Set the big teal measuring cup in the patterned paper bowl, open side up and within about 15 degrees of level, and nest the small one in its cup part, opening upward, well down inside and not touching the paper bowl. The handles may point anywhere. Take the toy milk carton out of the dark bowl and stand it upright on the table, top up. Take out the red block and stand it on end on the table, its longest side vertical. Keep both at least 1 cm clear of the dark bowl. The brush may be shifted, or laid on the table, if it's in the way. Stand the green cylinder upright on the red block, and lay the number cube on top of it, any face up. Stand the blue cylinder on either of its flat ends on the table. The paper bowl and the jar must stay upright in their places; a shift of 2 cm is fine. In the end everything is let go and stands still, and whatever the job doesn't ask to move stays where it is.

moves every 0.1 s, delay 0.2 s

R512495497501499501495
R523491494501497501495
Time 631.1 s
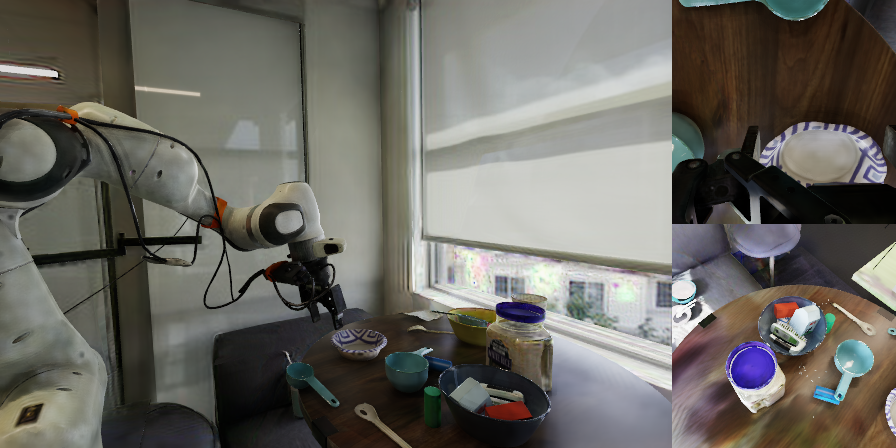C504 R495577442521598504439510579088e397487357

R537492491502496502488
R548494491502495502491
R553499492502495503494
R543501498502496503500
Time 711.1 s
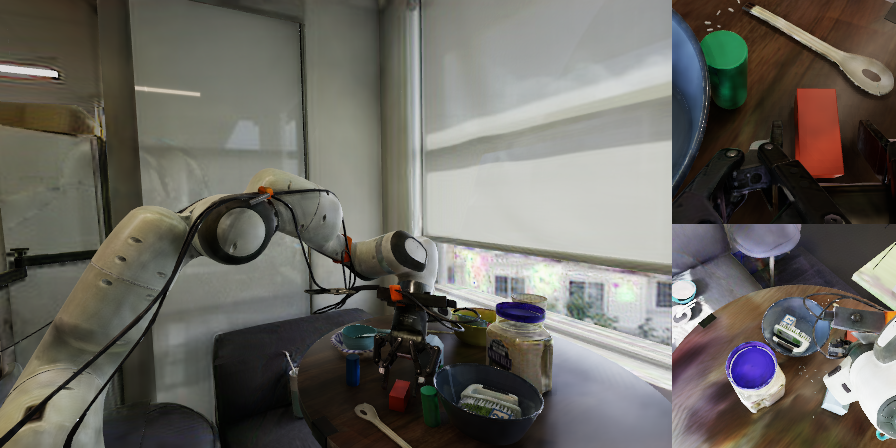C504 R530596406471575441409498541057e453510387

R501503499
R500502499500501498460
R500500499500501499460
R501500500500500499460
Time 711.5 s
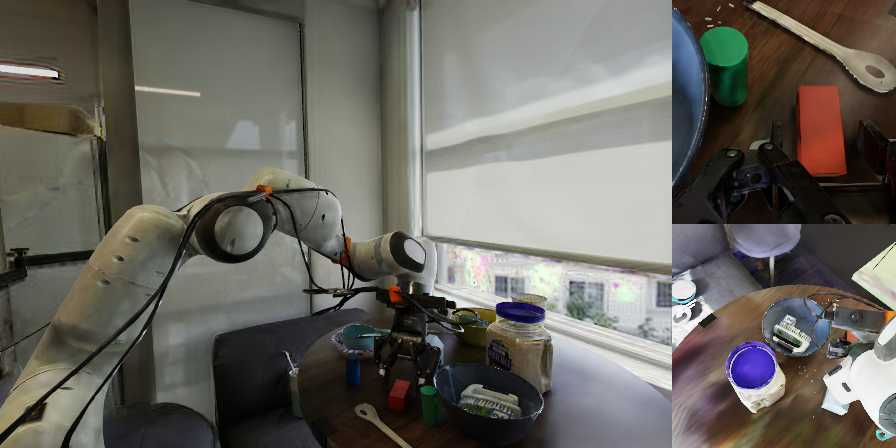C504 R530597406473577442409499541053e453510386

R501500500500500500460
R501500500500500500467
R500500500499500500471
R501500500499500500471
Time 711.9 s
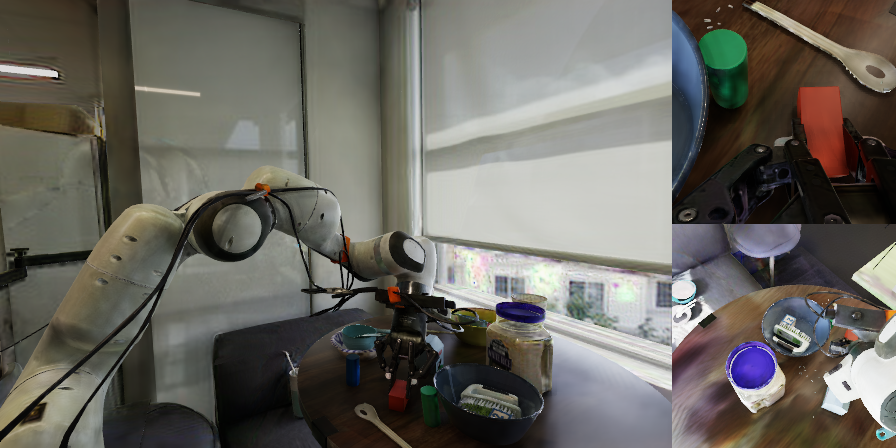C504 R530597406473577442409500542029e452509386

R501500500499500500471
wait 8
R500493501503500499490
R500485501507501497490
R499482502514502494490
R497480502521504491490
R492483501525505489490
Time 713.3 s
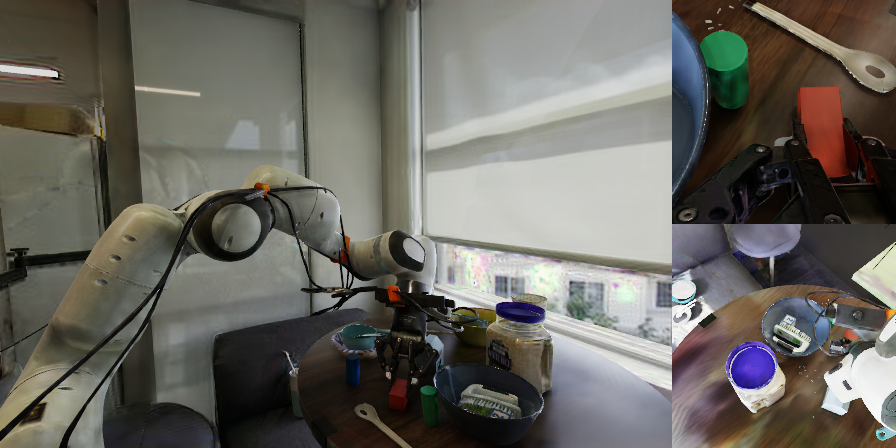C504 R531596406474578443409501542029e451508385

R487485500527505489490
R484489499527504488490
R483492500527504488490
R482494500527503488490
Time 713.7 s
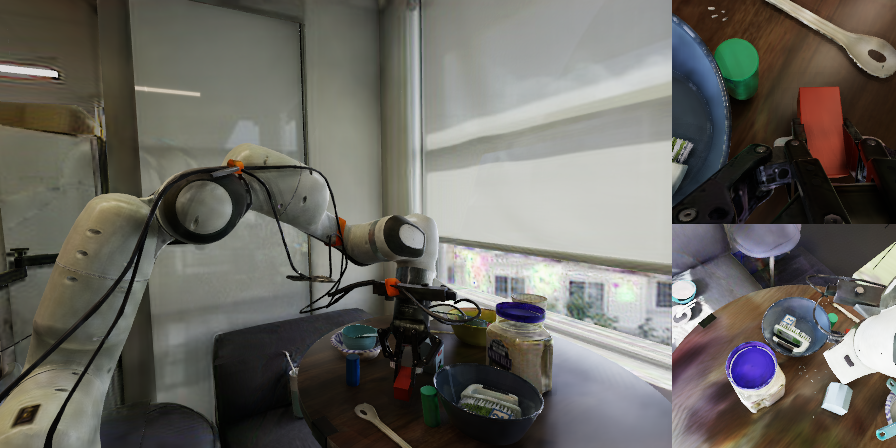C504 R533591407481590462411501546029e444500377

R482494500526503488490
R484494499526503487490
R485494499526503486490
R486494498526503486490
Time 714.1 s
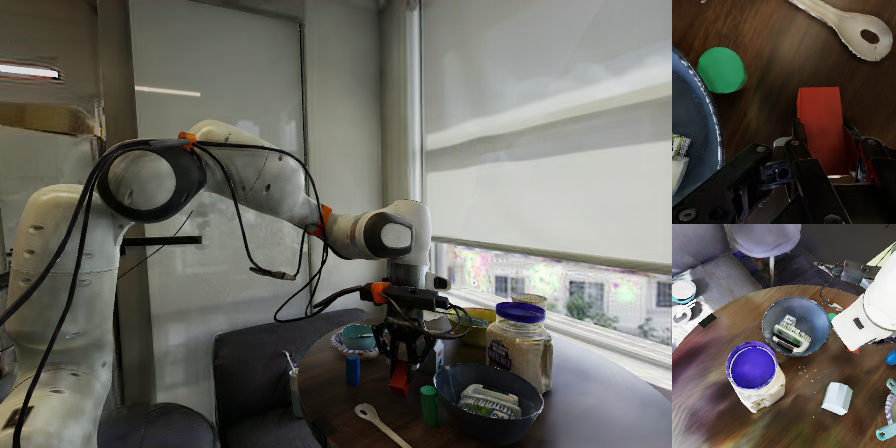C504 R531590409492599485414500551029e432493368

R486494497526503485490
R487494496525504485490
R488494495525504484490
R488493495524504483490
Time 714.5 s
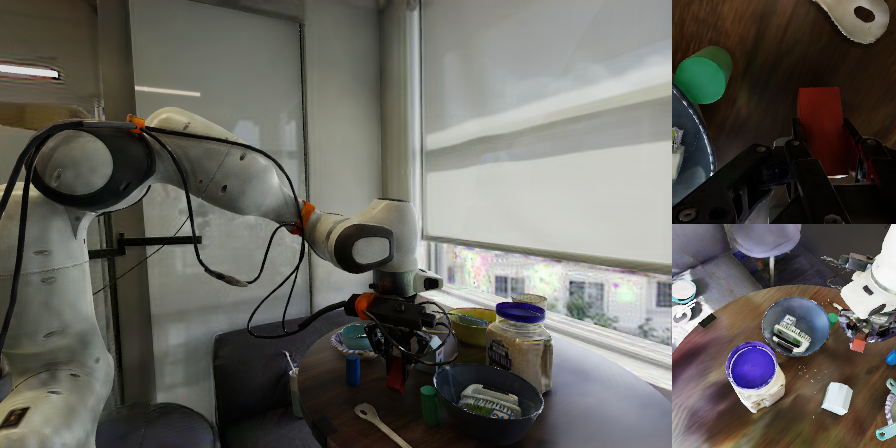C504 R530589410507599512416499555029e419488361

R489493495523504483490
R489494495523504483490
R489494496523504482490
R490496495522504482490
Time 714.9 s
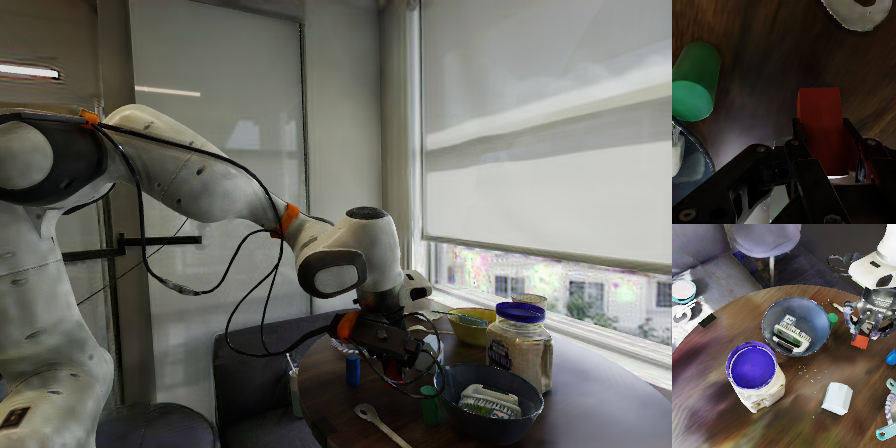C504 R529588411520593531419498558029e410487356

R491498494521505482490
R491502493520505482490
R492505493518505484490
R493505492512503488490
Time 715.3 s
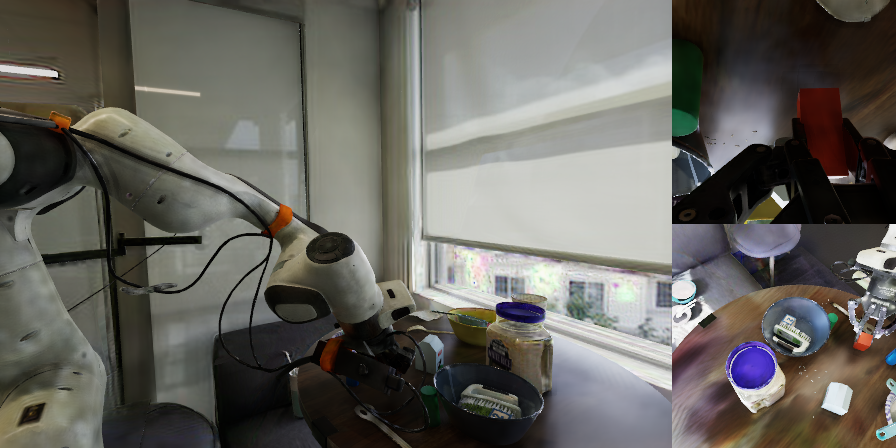C504 R527588412536579550421497561029e405487351

R496505491507502492490
R498504491503501494490
R499504492502502495490
R499506493501502496490
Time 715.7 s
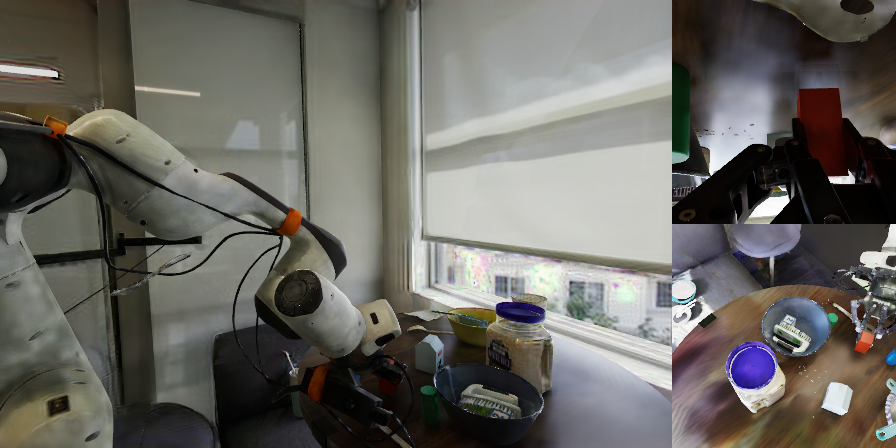C504 R526591412544567559422496563029e406488346

R499508492501502496490
R500507492500502497490
R501507491
R501505491
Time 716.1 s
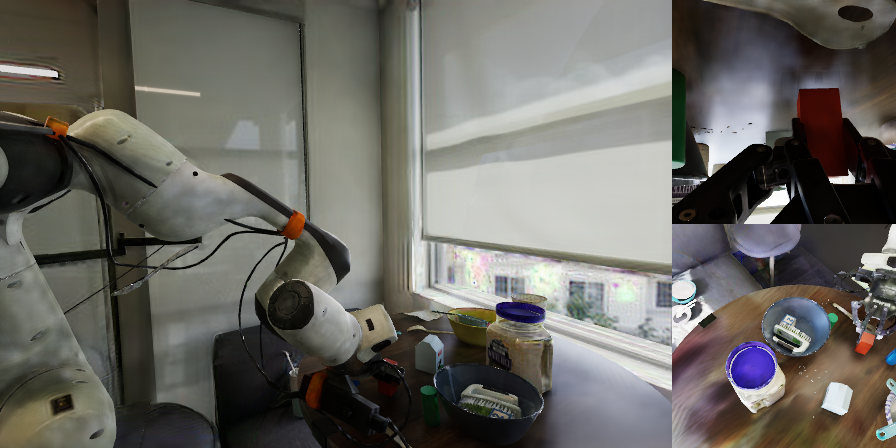C504 R525591412546564561422496563029e407488346

R501504492
R501503492
R501503492
R501502493
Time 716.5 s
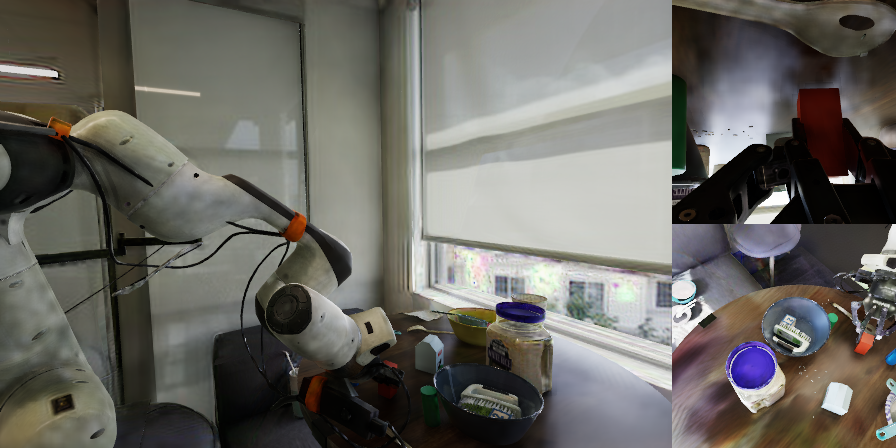C504 R525592412547564561423497563029e407488346

R500501495
R499500498
R499500499
hold
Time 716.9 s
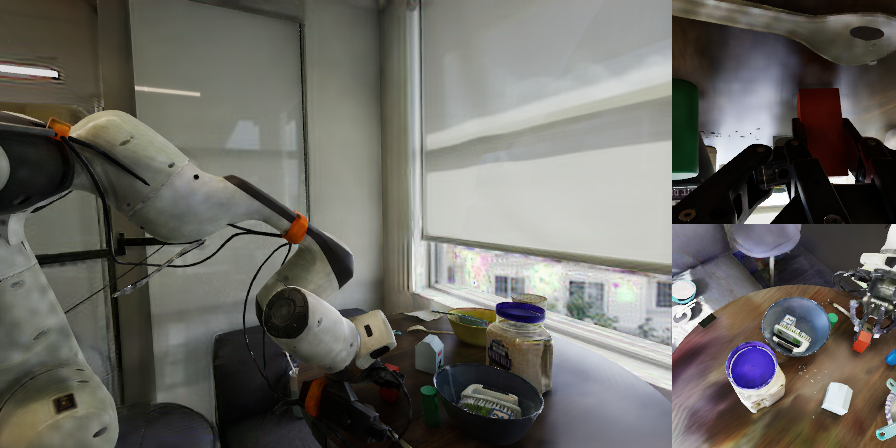C504 R526593410548564560423498564029e408488346

hold
hold
R500498500500500500525
R500498500500500500525
R499498500500500500525
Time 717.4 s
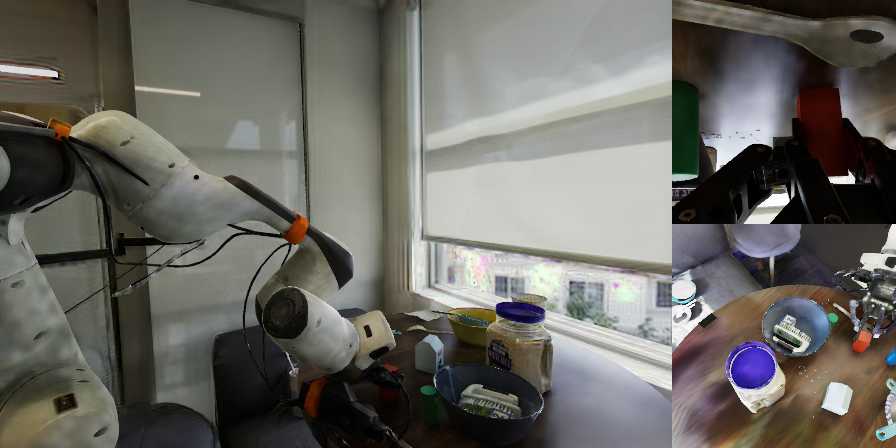C504 R526593410548564559423498564029e408488346

R499498500500500500517
R499498500500500500507
R499498500
R492490492
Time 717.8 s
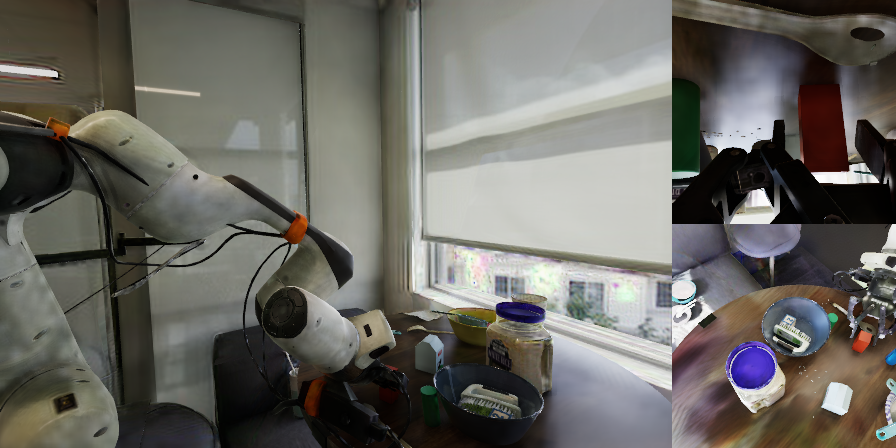C504 R526593410549564559423499564054e407488345

R486482484
R476472471498504502500
R468465461497509504500
R469470461495515506500
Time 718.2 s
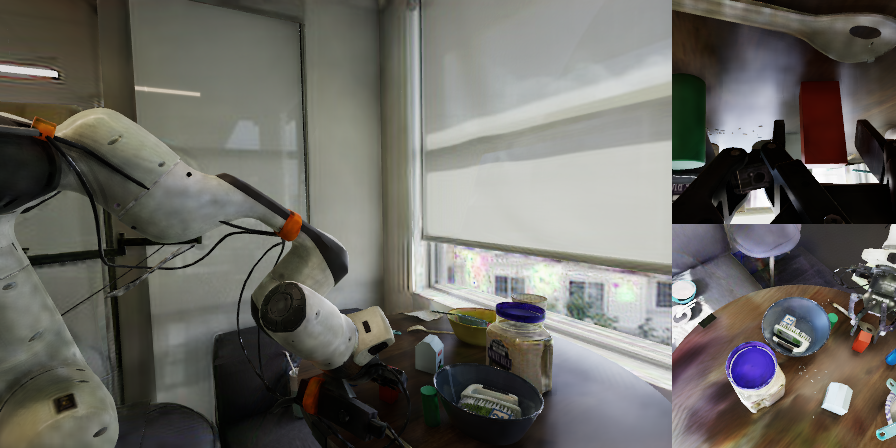C504 R524590406548566558424499564054e401489343

R472479464493519508500
R483490470492522510500
R492499474491523513500
R504504479492524516500
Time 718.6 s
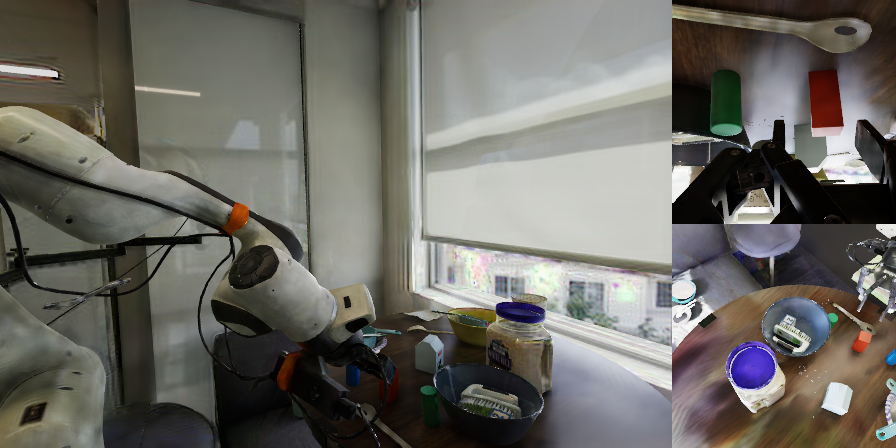C504 R519581397553570548433500574054e385491341

R513505480492524517500
R520503484493525518500
R526501488494525519500
R530502493495525519500
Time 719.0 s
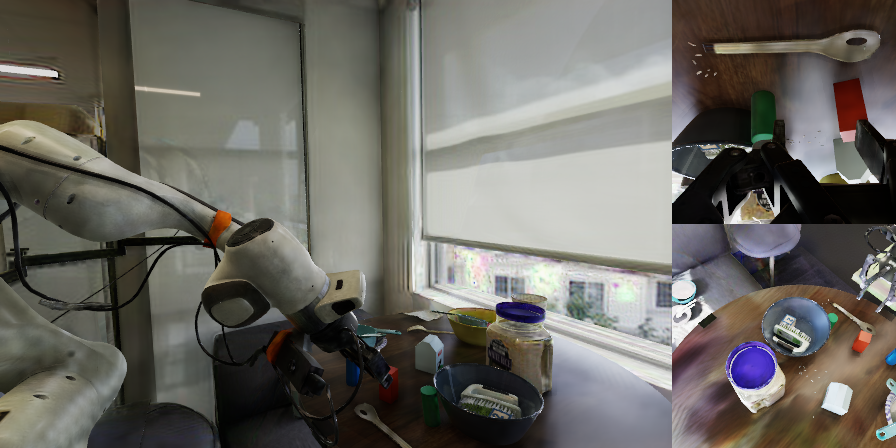C504 R519579391554579528452501588054e377492355

R533503496497525520500
R534505501498525520500
R534505504499525520500
R527506505500518516500
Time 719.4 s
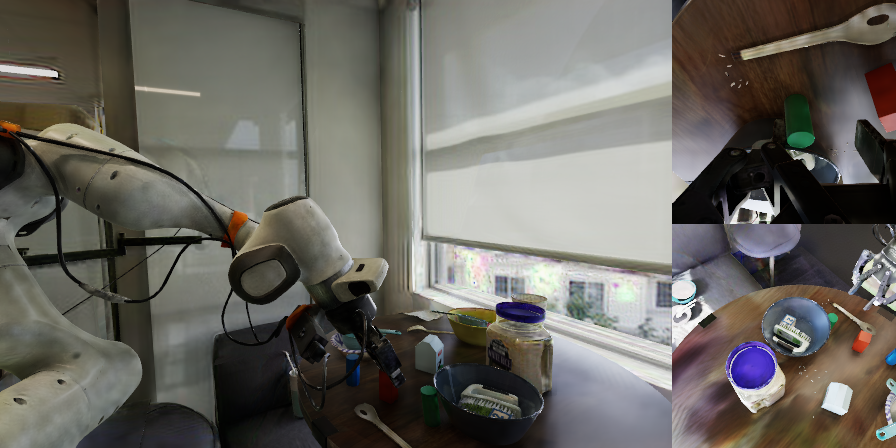C504 R526577388546588509477502597054e383491368

R525507506501516515500
R522509504501515514500
R521510504501514513500
R517509504501511511500
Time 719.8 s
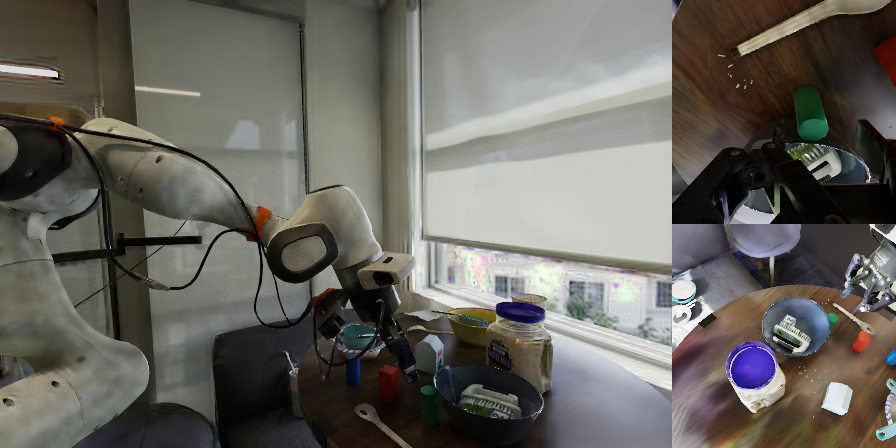C504 R532577390538593502492501600054e393489372

R514510503502508509500
R511511501501507508500
R509512500501506507500
R508513500501505507500
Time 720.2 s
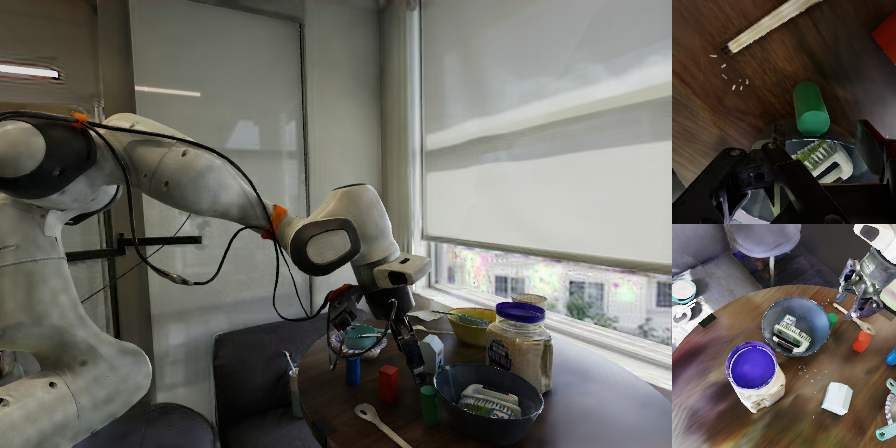C504 R536579391532595499501500600054e401488371

R507513500501505507500
R506511499500504506500
R505508499500503505500
R504506499500503505500
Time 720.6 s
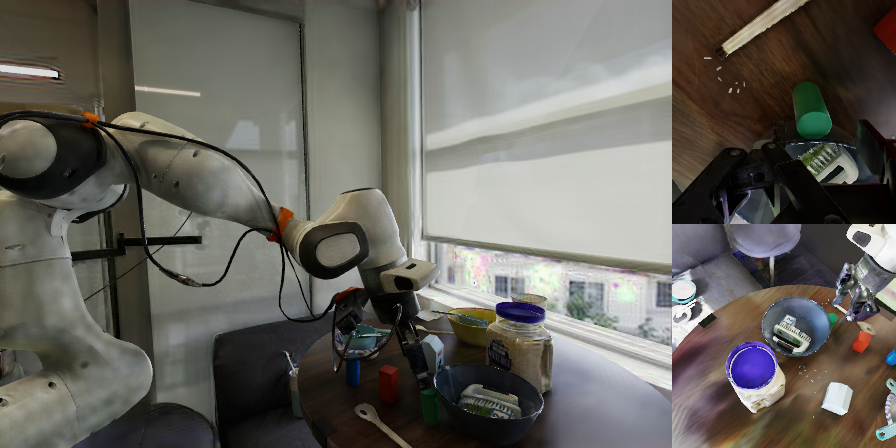C504 R537581391530595499503500600054e404488370

R503504498500503505500
R502504498500503505500
R502504498500503505500
R502504499500502504500
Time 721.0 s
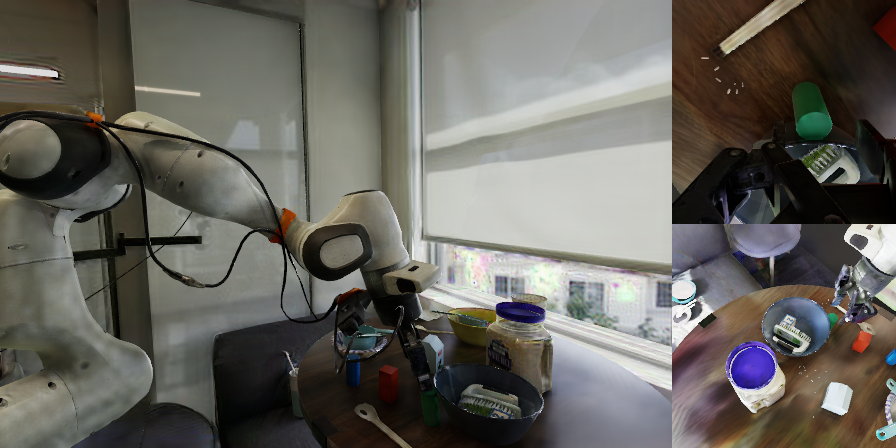C504 R538582391529596499504500600054e406488369

R502503500
R501502500
hold
hold
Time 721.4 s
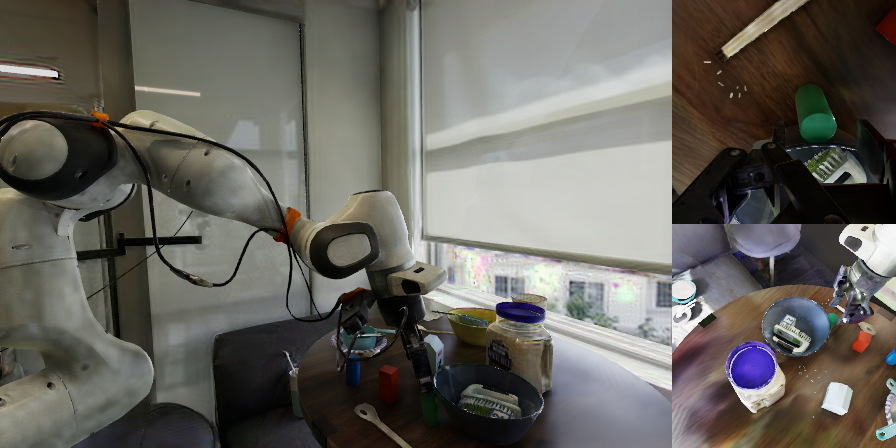C504 R539583391525597498506500600054e409488368

hold
hold
hold
hold
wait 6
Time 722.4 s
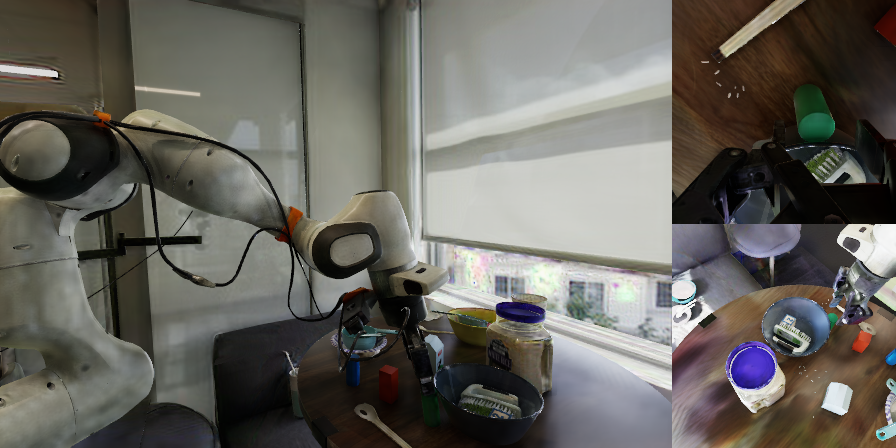C504 R539583391525597498506500600054e409488368

hold
hold
hold
hold
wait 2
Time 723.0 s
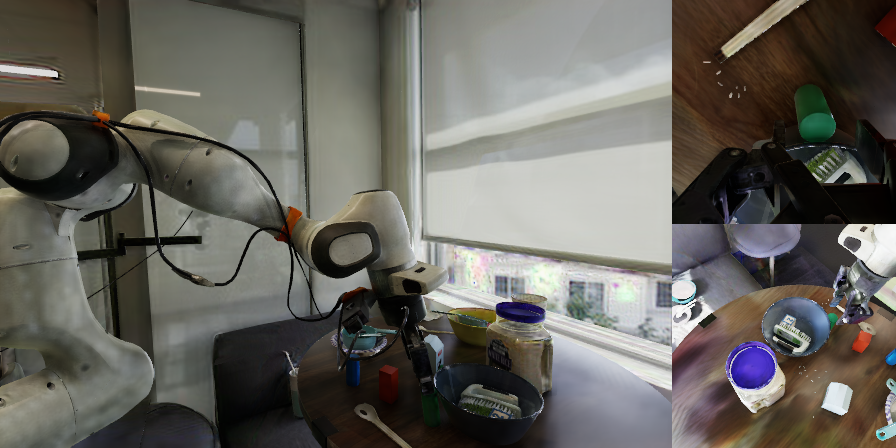C504 R538583391525597498506501600054e409488368

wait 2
R503506501
R505512501
R506516501
R508517502
R509514504
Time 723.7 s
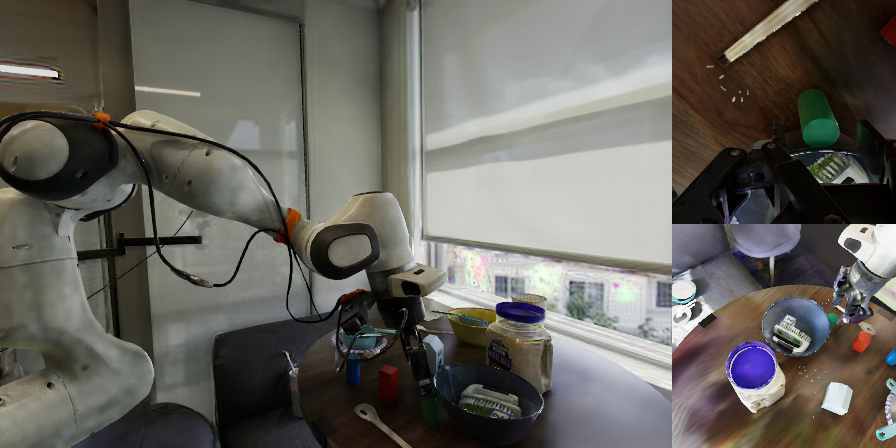C504 R538584390525597497506502600054e409488368

R509513505
R510512505502500498500
R510512505502500498500
R510513505
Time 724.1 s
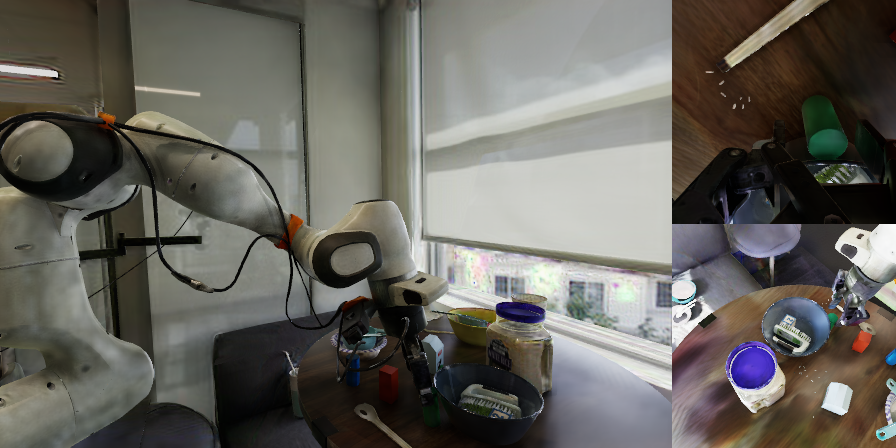C504 R538587390524597497507502600054e411488367

R509513505
R509510505
R508507505
R508505504
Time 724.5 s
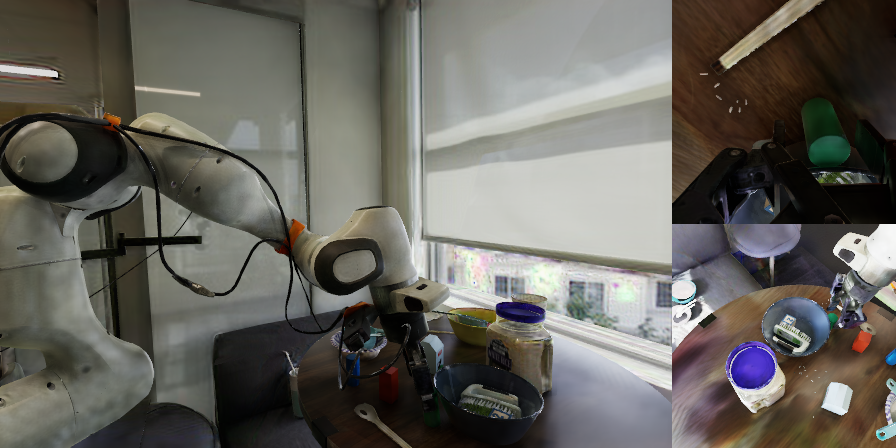C504 R539590390525597497507502600054e413488366

R507503504
R507503504
R507503504
R506503503502499499460
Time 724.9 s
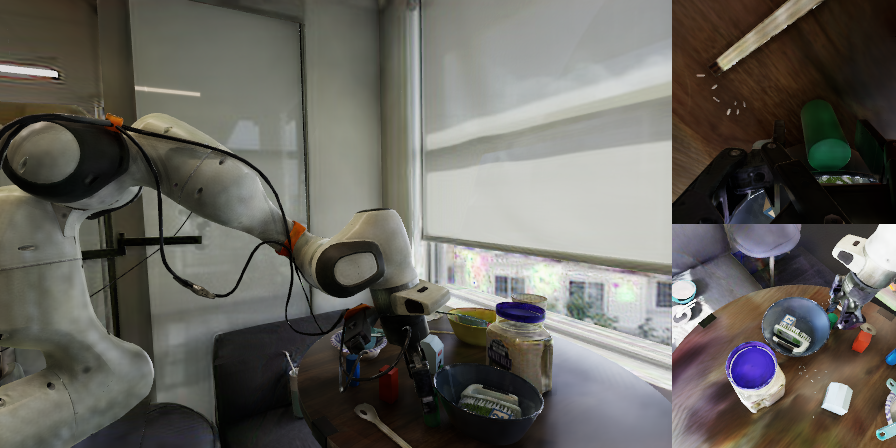C504 R539591390525597497507501600054e414488366

R505502502501499500460
R503501501501500500460
R502500501501500500460
R501498501500500500470
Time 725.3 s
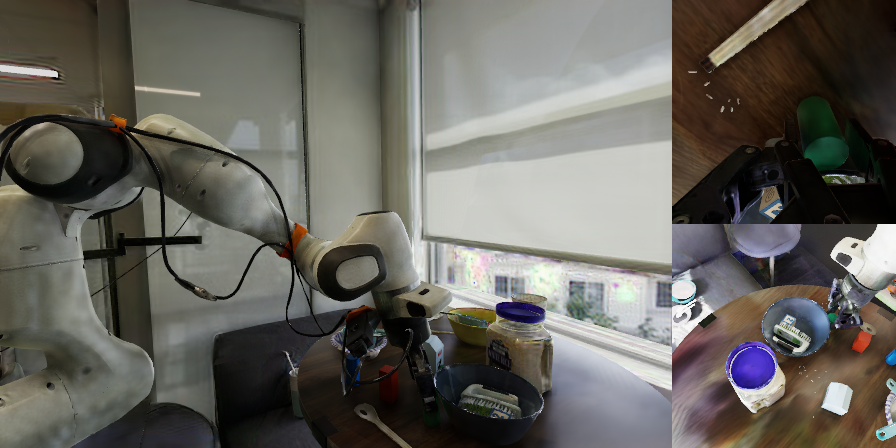C504 R540592391526597498507500600030e415488366

R501498501500500500471
R501498501500500500471
R501498501
R501498500
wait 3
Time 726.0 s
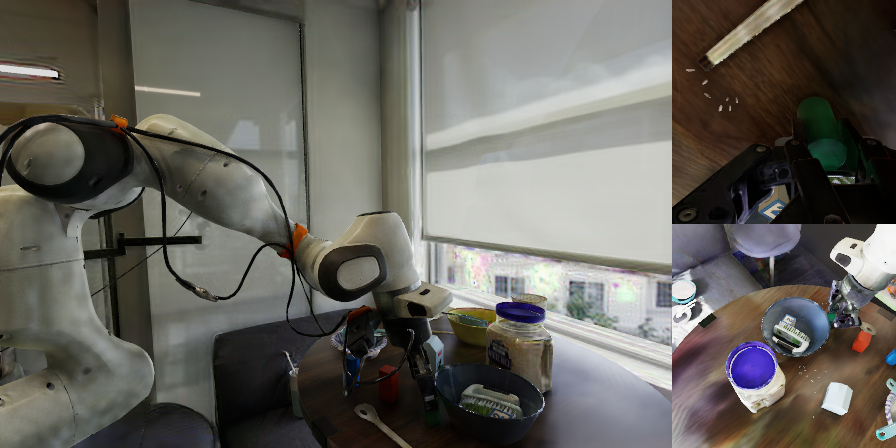C504 R541592391526597499506500600029e415488366

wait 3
R493490500
R487479500
R477460502500499501490
R467444504500498501490
R464435515499491504490
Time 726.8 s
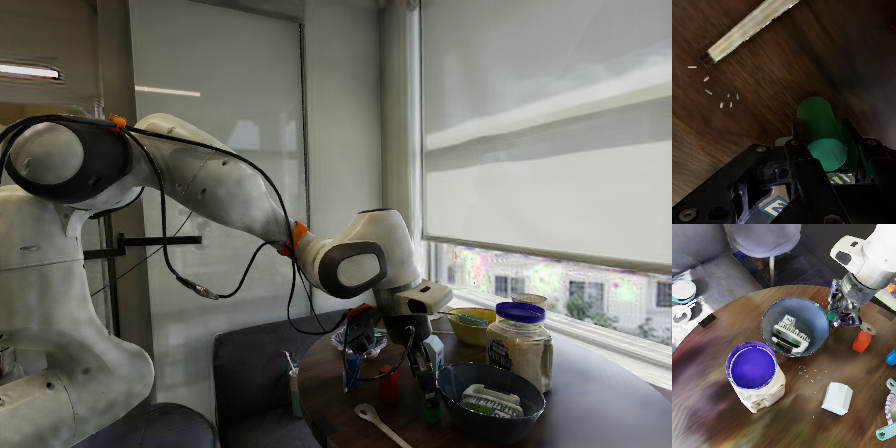C504 R541590391526597498507500600029e413488366

R464433526498485506490
R467452538498482507490
R472472542500482508490
R477490541501484508490
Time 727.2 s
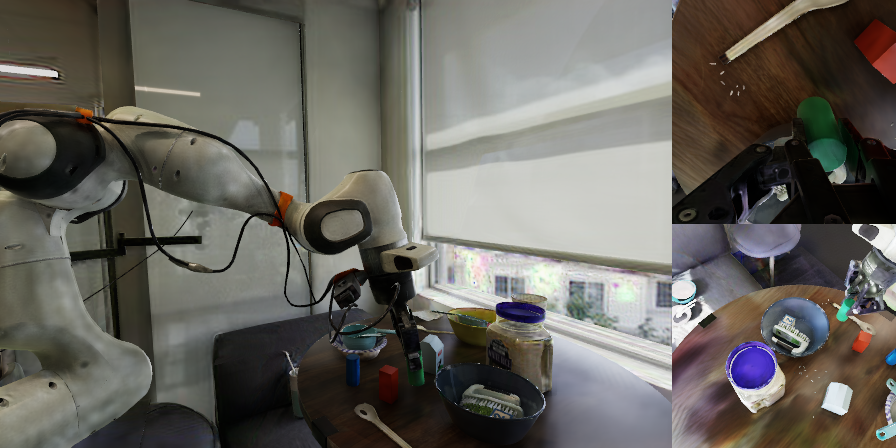C504 R533572395523597497500504600029e403488370

R484499529502488507490
R489509522502491506490
R492515517502493505490
R493518515502494505490
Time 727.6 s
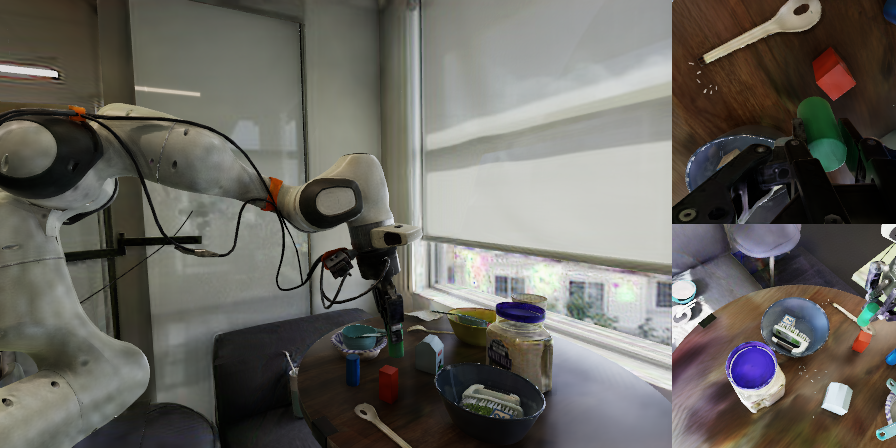C504 R527567405518598496488506599029e401488371

R493517513502494504490
R494514511501495503490
R496512508501495501490
R497511506501496500490
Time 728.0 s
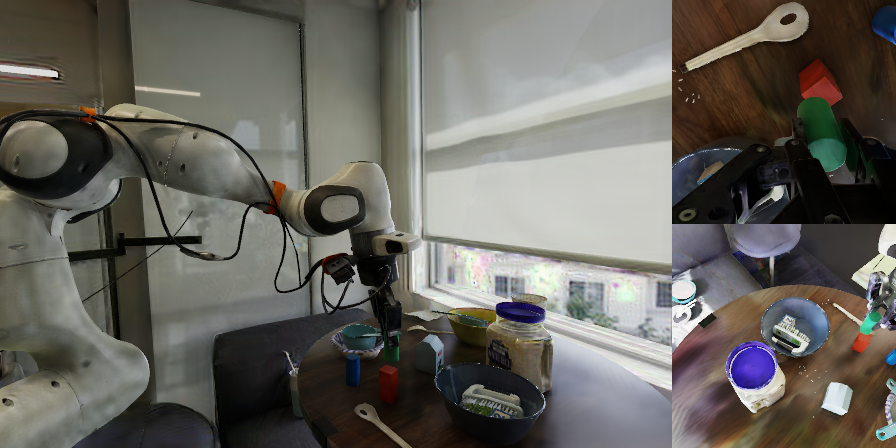C504 R526571408514599498484505599029e404488370

R497512504501496500490
R498513503500497499490
R498513503500497499490
R498511503500497499490
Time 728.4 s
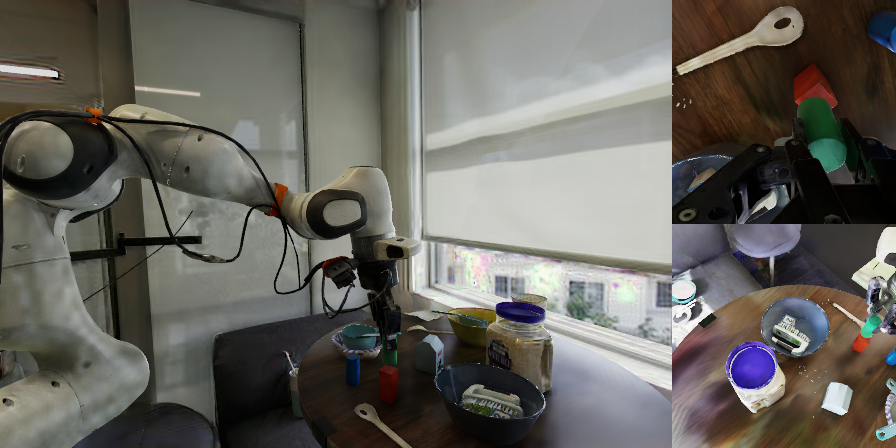C504 R525574409512599498483504598029e405488369

R498508502500497499490
R498506502
R498505502
R498505502
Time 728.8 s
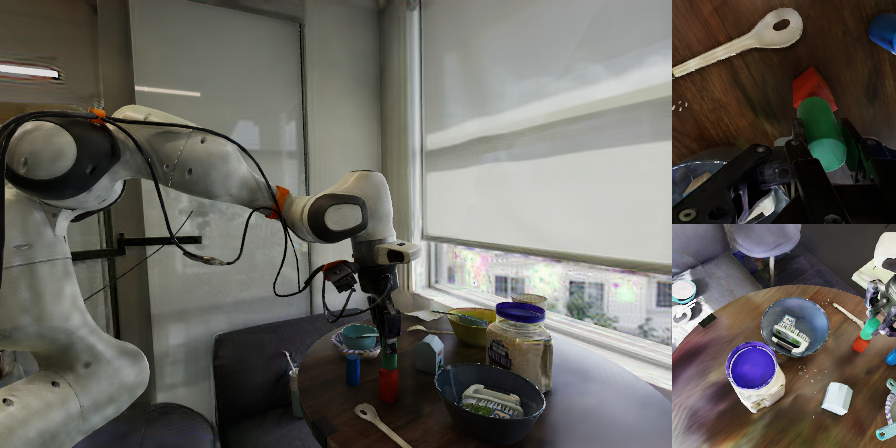C504 R525575409512599498482504598029e406488369

R498505501
R498503499
R499501498
R499499498
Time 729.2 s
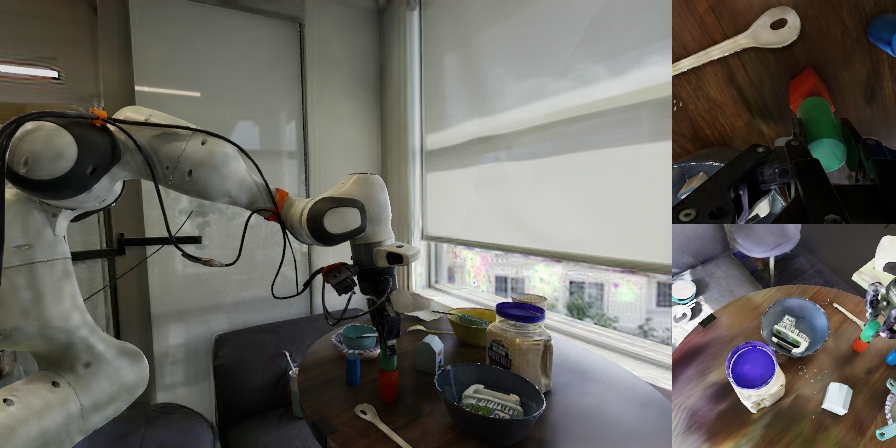C504 R525577410513599499481504598029e406488369

R499499497
R499499498
R499499498
hold
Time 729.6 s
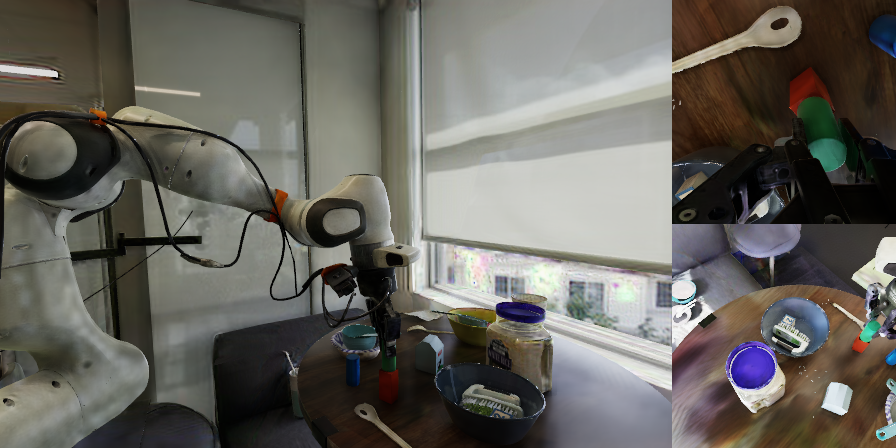C504 R525577410513599499480504598029e406488369

hold
hold
hold
hold
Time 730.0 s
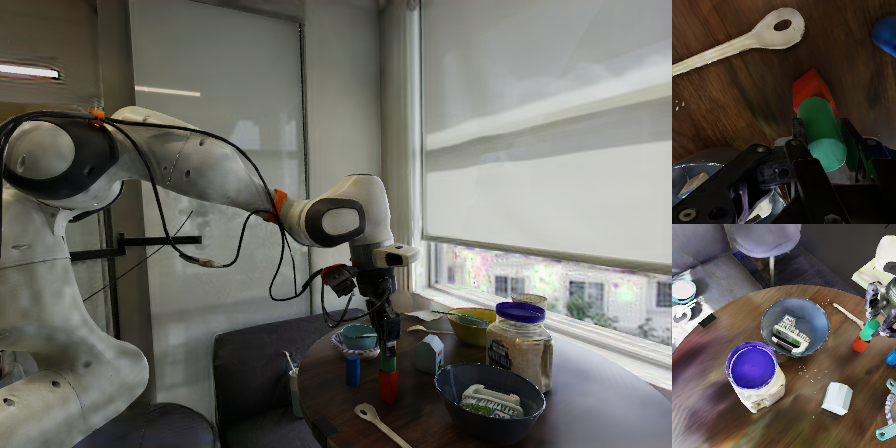C504 R525577409513599498480504598029e405488369

R500501501
R500502502
R500502502501500500526
R500501502501500500526
R500501501501500500526
R500500501501501500518
R500500501501501500508
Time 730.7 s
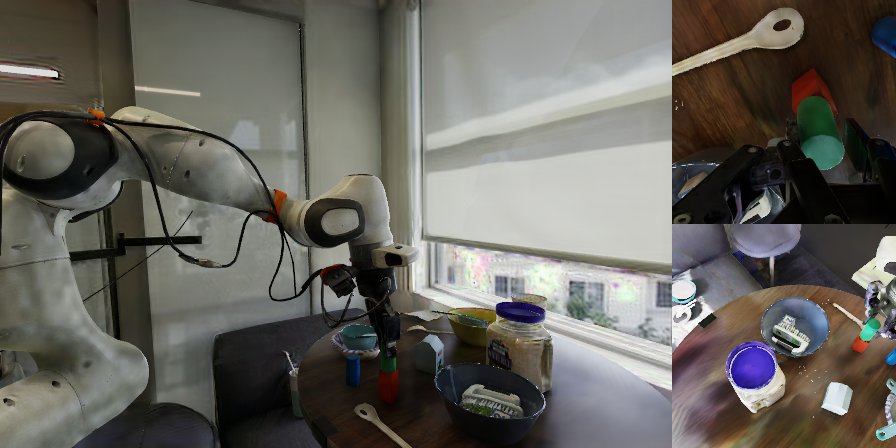C504 R525577409514599498480504598042e405488369

R500499501
R498486501
R497473501500500500500
R506456496500496502500
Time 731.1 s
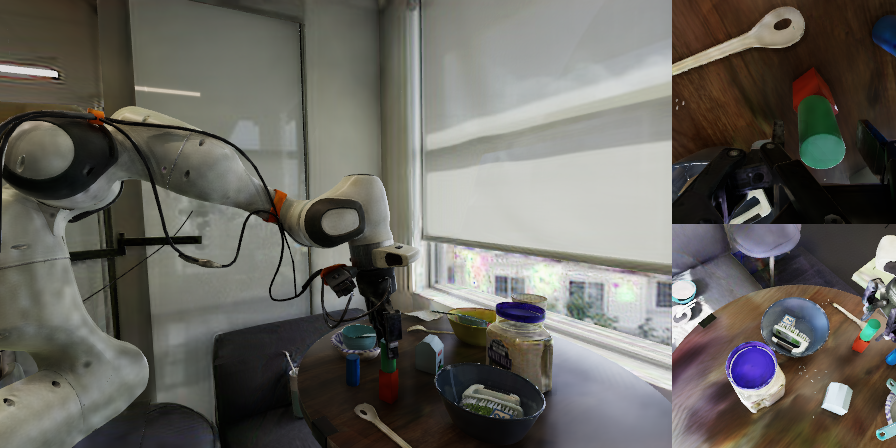C504 R525577409514599498480504598055e405488369

R514443490500491504500
R526451484500488505500
R536466479499487506500
R541483477499487507500
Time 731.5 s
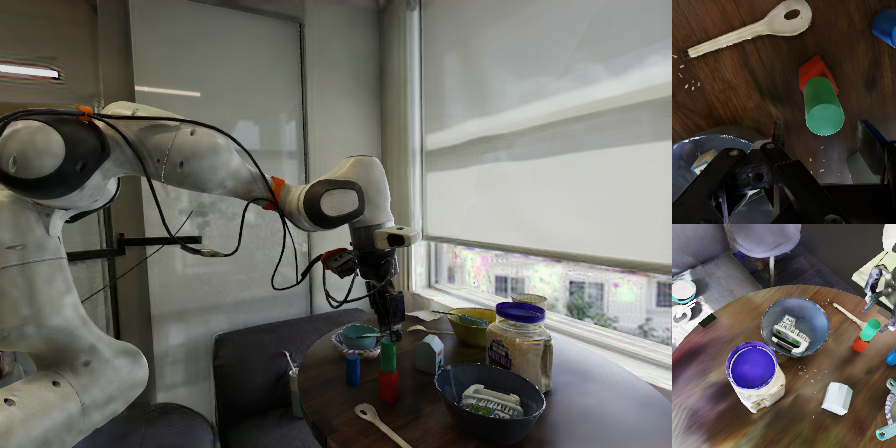C504 R527566407515599498476505597055e404488369

R546498476498487507495
R548506475498487507495
R549509475498487507500
R548512475498487507500
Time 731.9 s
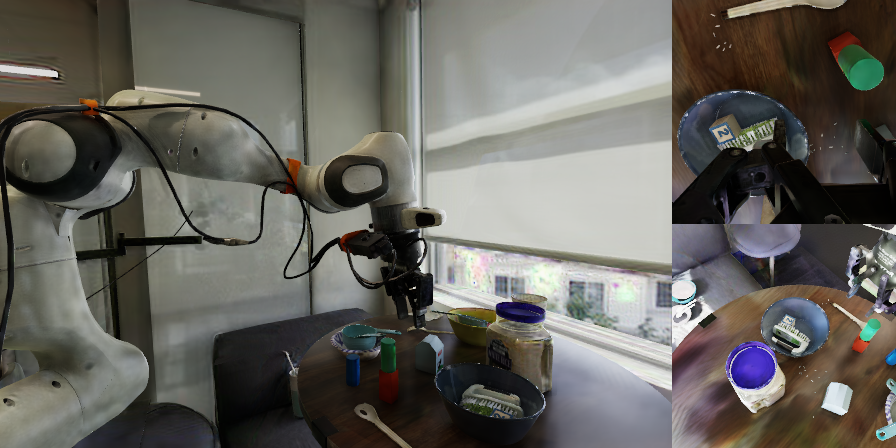C504 R538560400513599499462506592050e414488365

R547513476498487506500
R546514476498487506500
R543520477498487506500
R542524477497487506500
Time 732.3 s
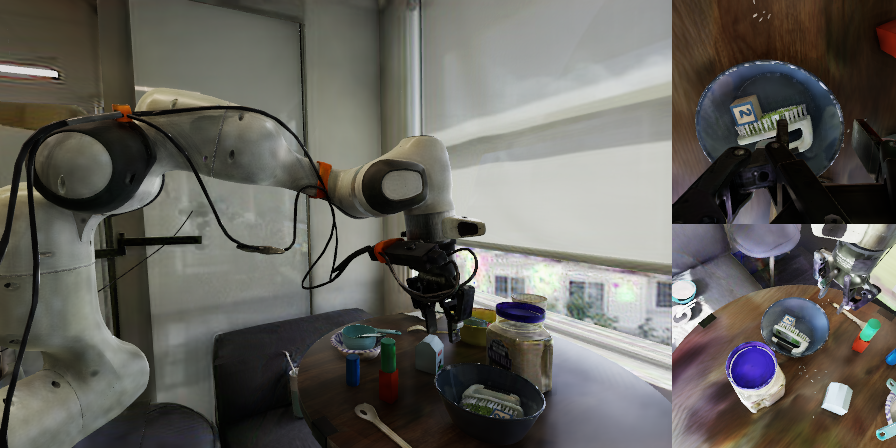C504 R551564393510599498450507586050e428491360

R539527479497487505500
R529520485498491504500
R524520489498493504500
R520519491498494503500
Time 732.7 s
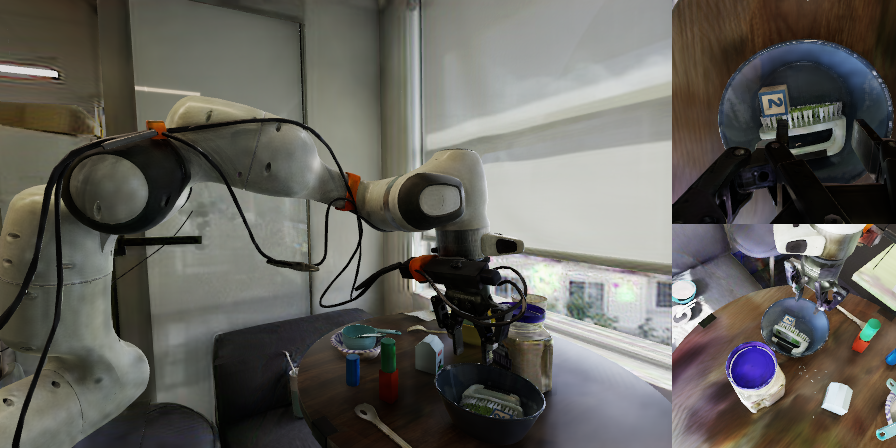C504 R559571387508600497440507580050e438494356

R518519491498494502500
R517518492498495502500
R516516492498496501500
R515512494499497501500
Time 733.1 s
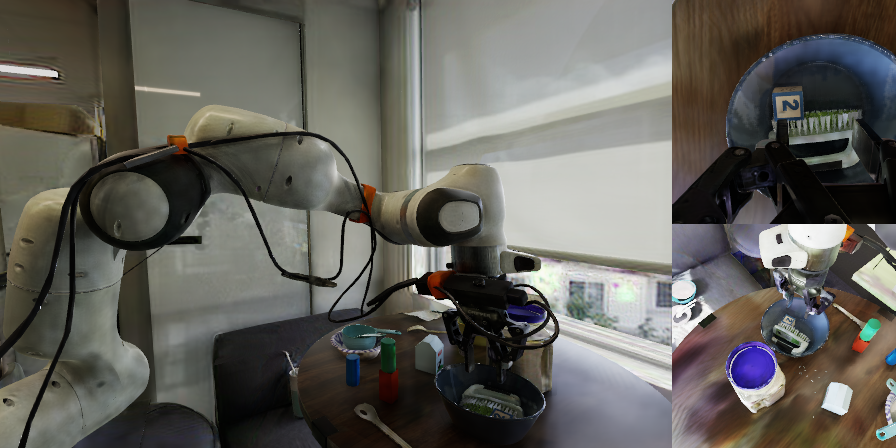C504 R563578385505600496434506575050e445498354

R514510496
R513509496
R513509496
R512510496
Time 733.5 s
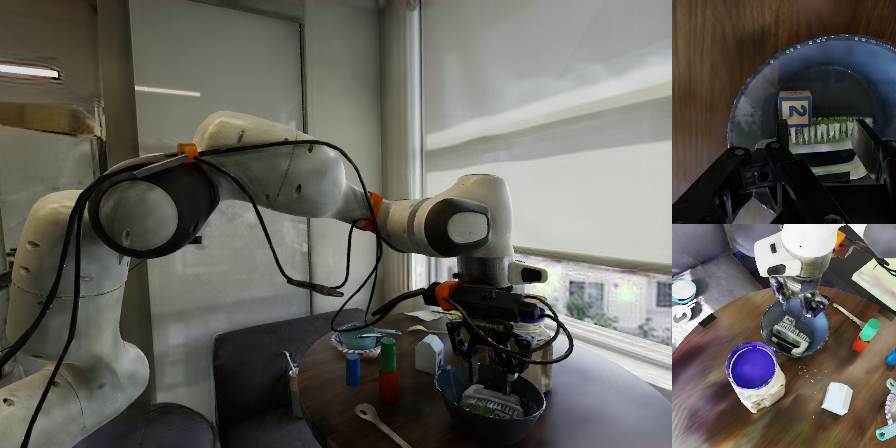C504 R564581384504600496432505573050e447499353

R512511496
R511510496498499499500
R510507496
R509505496
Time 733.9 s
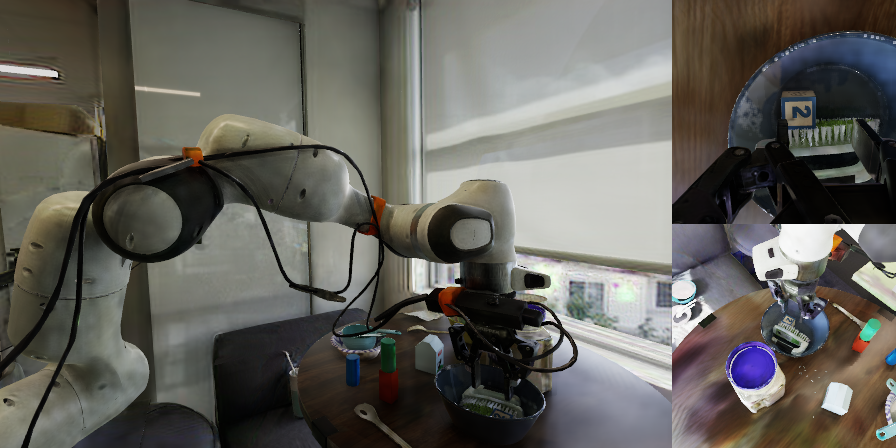C504 R565583384504600497432505573050e448500353

R508503496
R507503496
R507503496
R507503497
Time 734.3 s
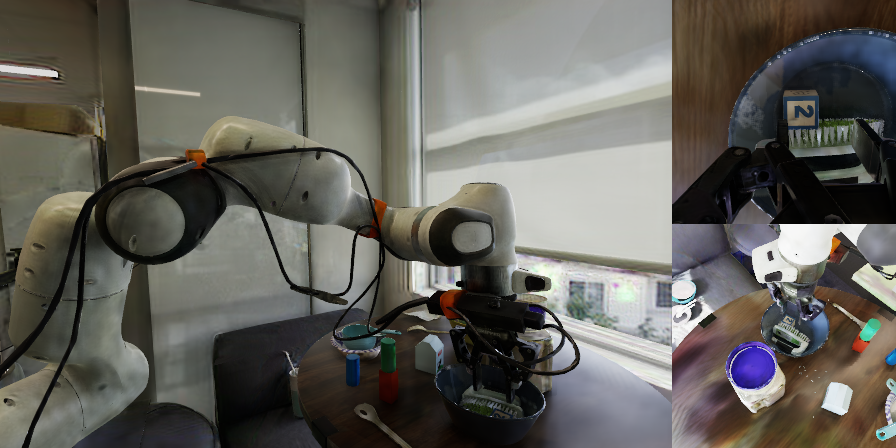C504 R566584384504600496432506573050e449500353

R506502498
R505500500
R503499501
R501498501
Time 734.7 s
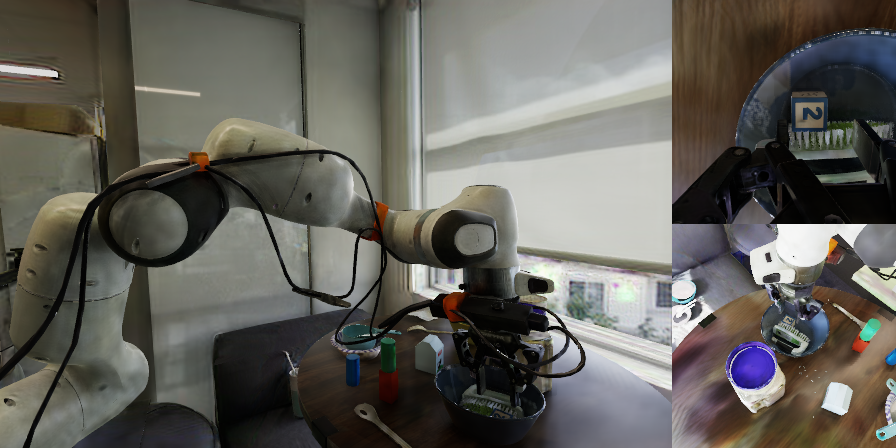C504 R567585383505600495431507572050e450501353

hold
R498499500
R497500499
R497500499
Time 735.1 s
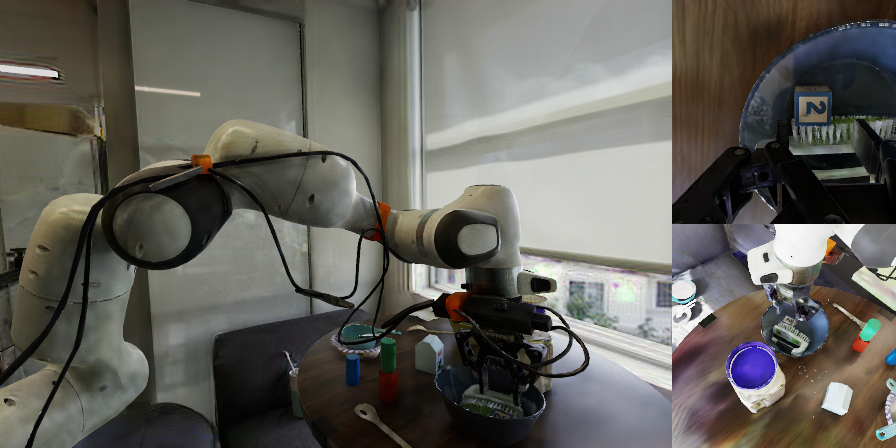C504 R568585383505600495431507572050e450501353

R497500499
R497500499
R497500499
R497500499
R498500499
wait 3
